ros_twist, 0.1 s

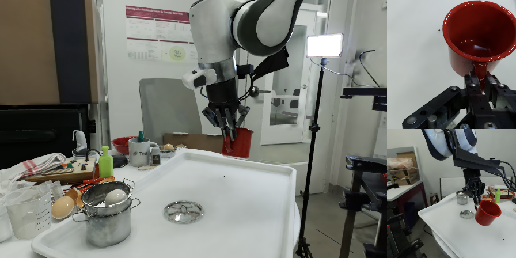R 498 -135 180, -11 -36 -93, -99 12 7, 13. Camera 345 485 323, 38 -90 -20, -92 -39 1

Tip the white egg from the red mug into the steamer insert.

twist: {linear: {x: -0.050, y: -0.084, z: -0.038}, angular: {x: -0.31, y: 0.04, z: -0.04}}
gripper: {position: 0.000}
